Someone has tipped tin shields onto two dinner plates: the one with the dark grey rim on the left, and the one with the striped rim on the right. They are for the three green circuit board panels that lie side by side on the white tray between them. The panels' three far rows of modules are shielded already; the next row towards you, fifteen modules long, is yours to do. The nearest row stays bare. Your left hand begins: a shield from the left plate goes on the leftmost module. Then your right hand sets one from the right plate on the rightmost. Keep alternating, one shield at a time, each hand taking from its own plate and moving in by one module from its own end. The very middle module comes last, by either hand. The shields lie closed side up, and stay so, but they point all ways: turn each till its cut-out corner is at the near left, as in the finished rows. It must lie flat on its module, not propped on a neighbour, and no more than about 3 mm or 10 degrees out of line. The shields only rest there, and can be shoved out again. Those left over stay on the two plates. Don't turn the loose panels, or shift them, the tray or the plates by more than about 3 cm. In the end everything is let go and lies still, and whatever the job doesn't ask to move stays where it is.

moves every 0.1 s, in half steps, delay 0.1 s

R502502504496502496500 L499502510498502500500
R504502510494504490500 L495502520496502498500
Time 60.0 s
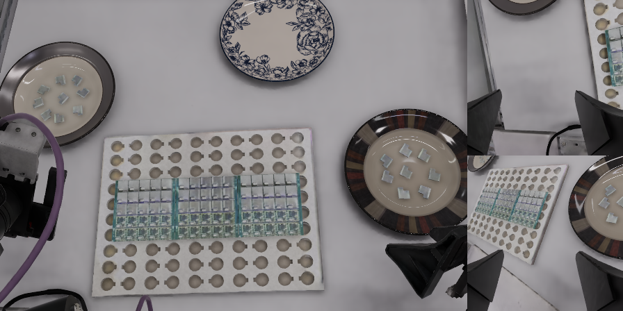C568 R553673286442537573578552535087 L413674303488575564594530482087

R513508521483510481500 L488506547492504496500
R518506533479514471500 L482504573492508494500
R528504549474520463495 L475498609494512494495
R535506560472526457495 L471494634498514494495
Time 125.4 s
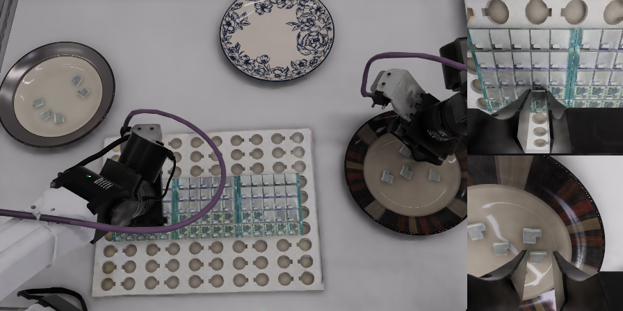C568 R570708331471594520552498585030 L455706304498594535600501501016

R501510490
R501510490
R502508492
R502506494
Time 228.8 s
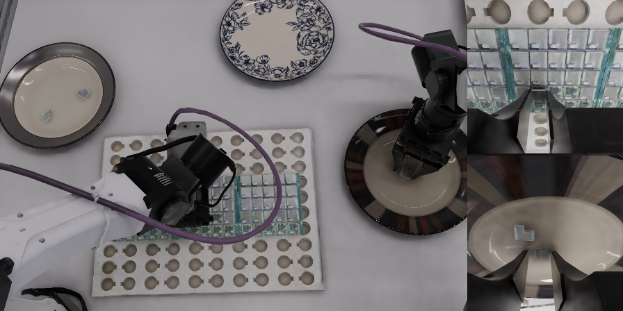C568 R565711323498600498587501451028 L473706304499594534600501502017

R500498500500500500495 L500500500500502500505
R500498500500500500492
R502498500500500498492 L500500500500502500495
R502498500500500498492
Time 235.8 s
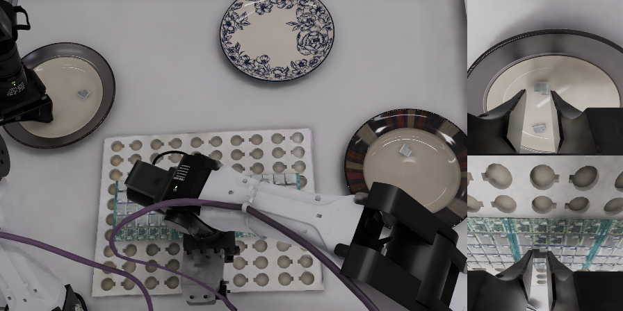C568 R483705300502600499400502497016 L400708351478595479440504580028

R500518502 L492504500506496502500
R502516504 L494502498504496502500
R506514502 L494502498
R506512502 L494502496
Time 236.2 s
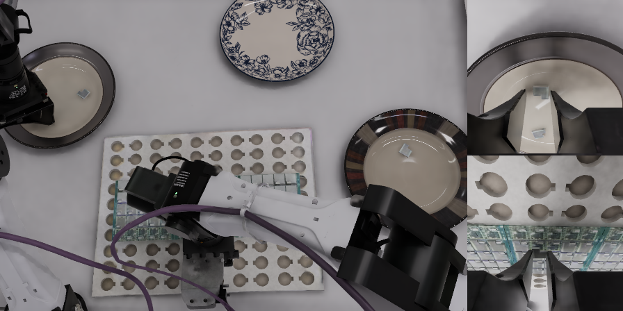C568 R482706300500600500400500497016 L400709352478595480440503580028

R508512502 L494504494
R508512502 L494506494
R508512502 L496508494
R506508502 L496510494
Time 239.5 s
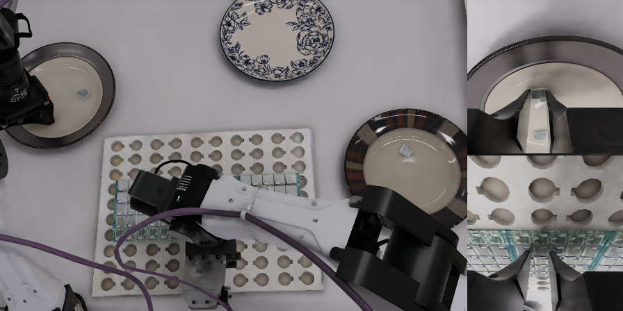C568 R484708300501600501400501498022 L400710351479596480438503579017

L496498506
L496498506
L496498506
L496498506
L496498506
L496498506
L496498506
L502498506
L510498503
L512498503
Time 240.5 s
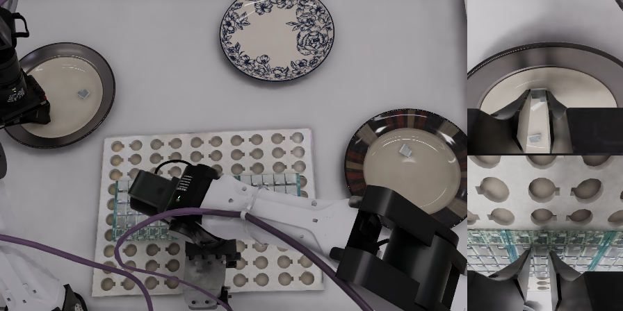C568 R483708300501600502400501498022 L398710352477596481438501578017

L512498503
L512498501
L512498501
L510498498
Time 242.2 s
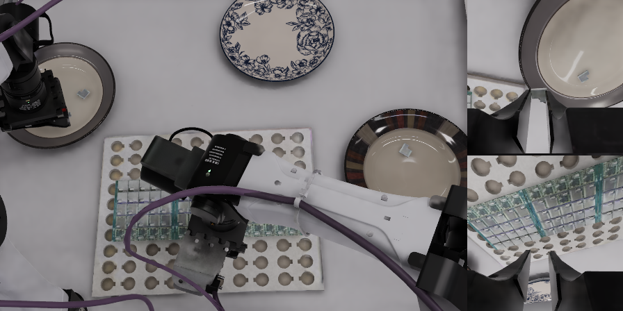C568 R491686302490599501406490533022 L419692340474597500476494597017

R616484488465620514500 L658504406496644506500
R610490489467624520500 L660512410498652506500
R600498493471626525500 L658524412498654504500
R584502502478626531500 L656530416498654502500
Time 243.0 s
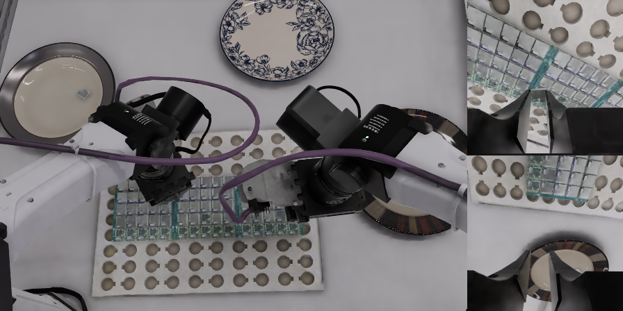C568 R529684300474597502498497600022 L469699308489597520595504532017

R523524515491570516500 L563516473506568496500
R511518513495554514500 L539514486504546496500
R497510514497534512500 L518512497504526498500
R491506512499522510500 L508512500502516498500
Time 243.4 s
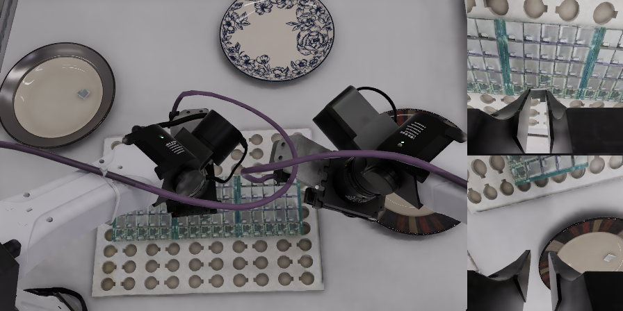C568 R534687300471596507526500597022 L476700304496597523600503506017

R489504515498514508500 L506510500502510498500
R491506512498510506500 L506510498502508498500
R493506510498506504500 L506510498502508498500
R493506510498506504500 L506510498502508498500
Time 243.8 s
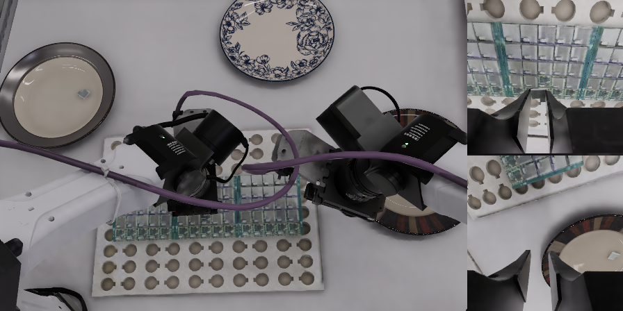C568 R534687301470595509530501595022 L476700304496597524600503504017

R492506508 L504508498502506498500
R492506504 L504504502
R494506502 L504500502
R496506500 L502498502
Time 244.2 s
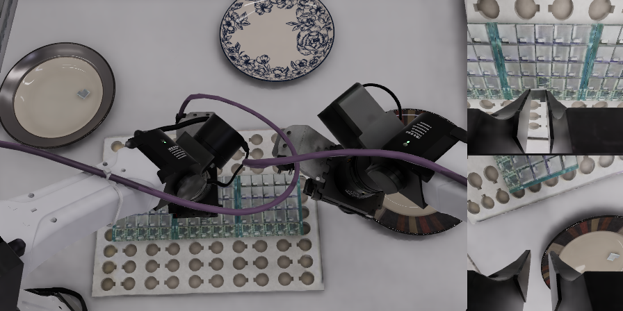C568 R533687302469595510532501595022 L477702304498597524600502502017

R498504500
hold
hold
hold
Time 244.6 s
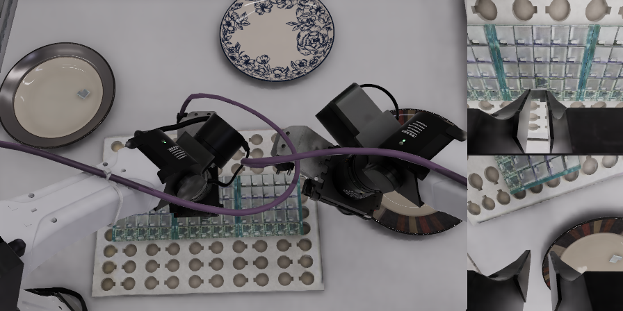C568 R533688302469595508532502595022 L477702304498597524600502501017

L500506498500502500500
L504514496500506500500
L506520496500508498500
L508522498502510498500
L508522500502508498500
L508520502502506498500
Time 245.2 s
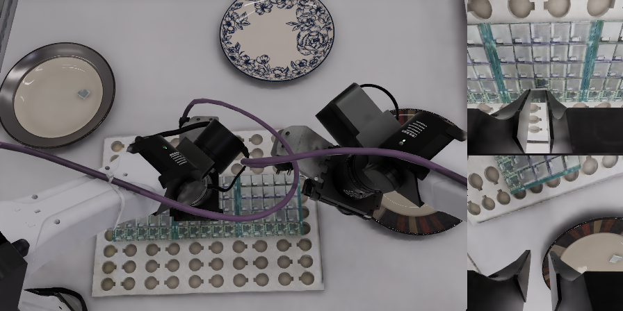C568 R533688302469595508532502595022 L477704303499597525600501498017

L508516504
L506512504
L504510504
L502506502
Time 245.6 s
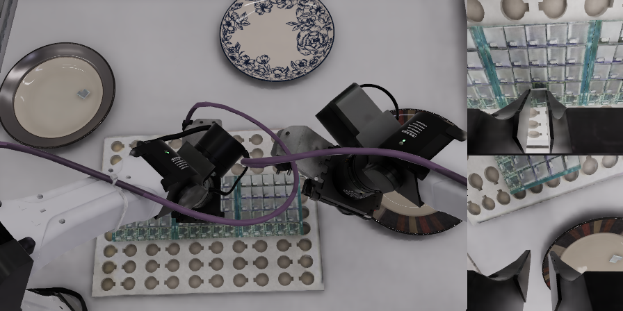C568 R533688302469595508532502595022 L478706303501597525600500496017

L502506502
L500506500
L500506500
L500504500
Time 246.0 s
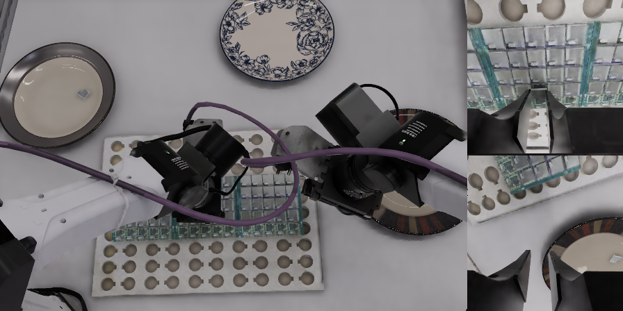C568 R533688302469595508532502595022 L478706303501597525600500496017

hold
hold
hold
hold
L500500500500500500514
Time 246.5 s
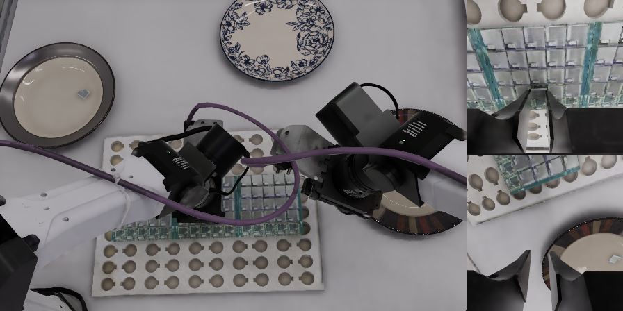C568 R533688302469595509532502595022 L478707303501597525600500496016

L500500500500500500505
hold
L500500502500500500495
hold
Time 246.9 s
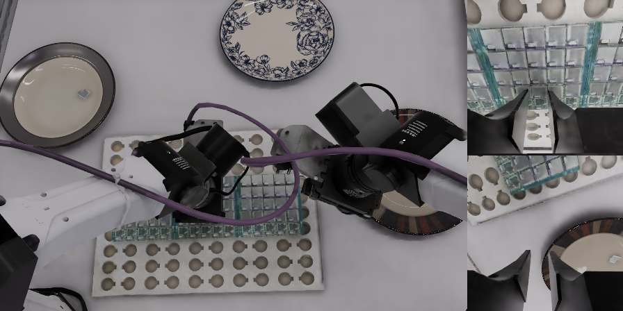C568 R533688302469595509532502595022 L478707303501597525600500496022

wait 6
L515428515521500479500
L530358531542500458500
L529356529540500458500
L519382519530500468500
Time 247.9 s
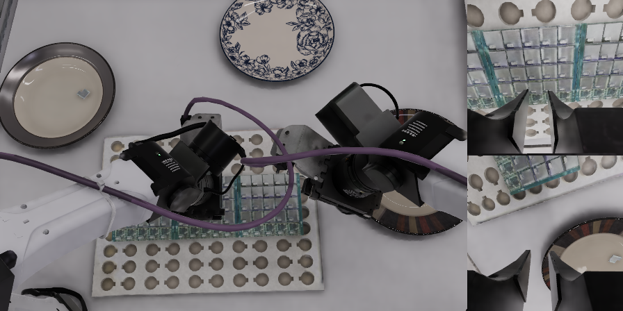C568 R533688302469595509532502595022 L480698305509594534600492496022

L500452498498500502500
L487496485473500527500
L479500477466500536500
L470500469466500536500
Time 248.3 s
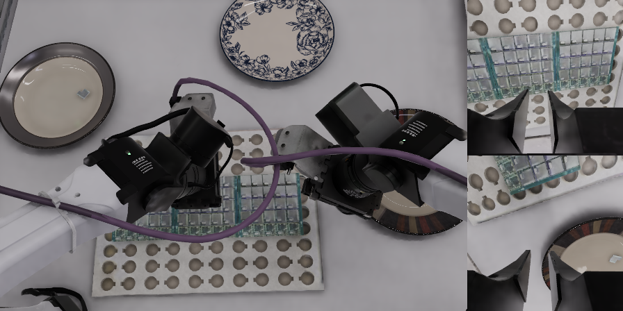C568 R533688302469595509532502595022 L482689308511593535599490495022

L468498468475500525500
L473494471483500517500
L481492481492500508500
L489490489496498504500
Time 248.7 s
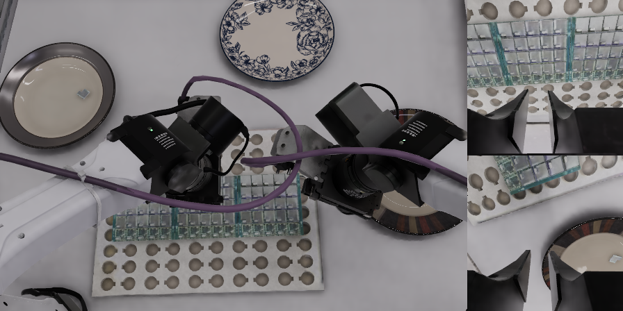C568 R533688302469595509532502595022 L479689305502597526600499496022

L496488494
L498488496
L498488498
L500490500
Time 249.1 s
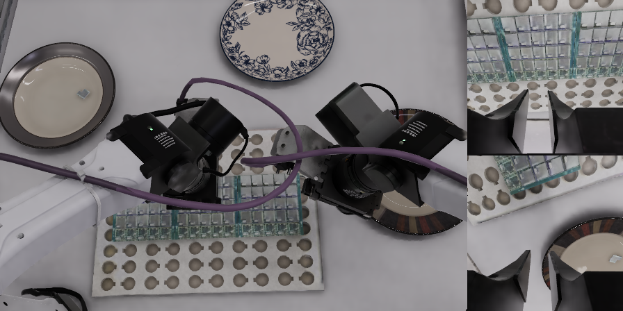C568 R533688302469595509532502595022 L478689304501597524600500495022

L500494498
hold
hold
L502496502
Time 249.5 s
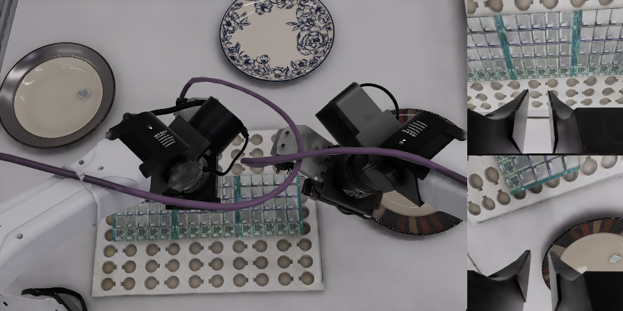C568 R533688302469595509532502595022 L478689303500597524600501495022

L502496504
L502496504
L500496502
L500498502
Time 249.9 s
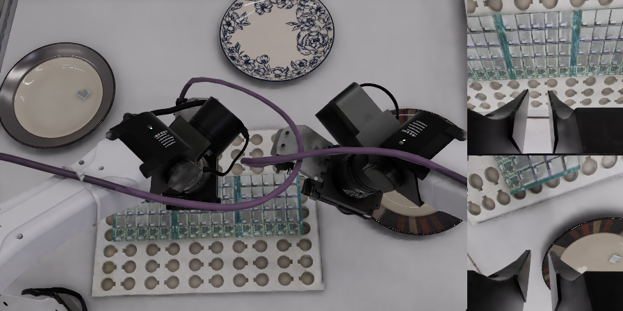C568 R533688302469595509532502595022 L478688303500597524600501496022

hold
hold
hold
hold
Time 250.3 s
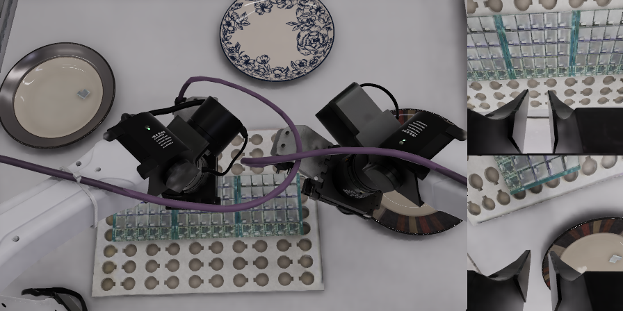C568 R533688302469595509532502595022 L478688303501597525600500496022

hold
hold
hold
hold
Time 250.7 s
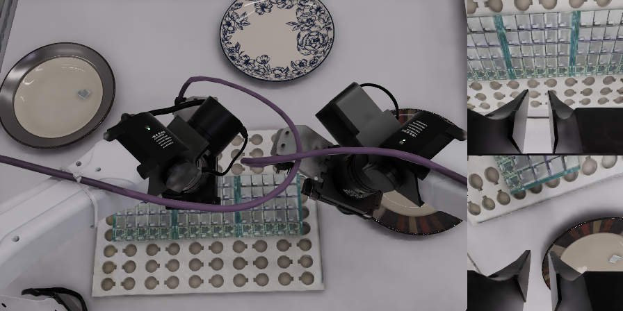C568 R533688302469595509532502595022 L478688303501597525600500496022

hold
hold
hold
hold
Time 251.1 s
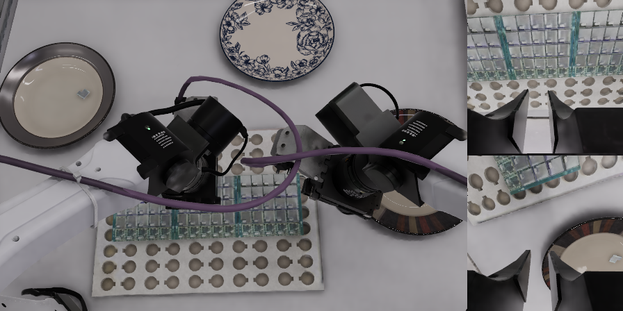C568 R533688302469595509532502595022 L478688304501597525600500496022

hold
hold
hold
hold
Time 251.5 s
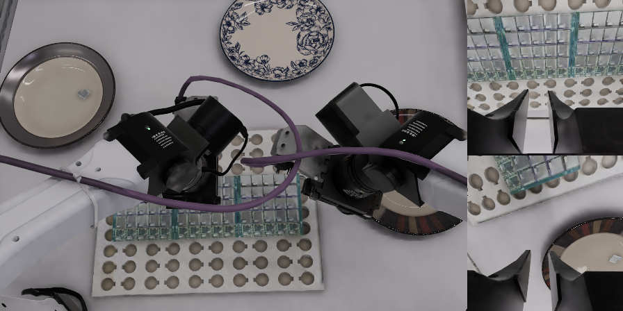C568 R533688302469595509532502595022 L478688304501597525600500496022

done
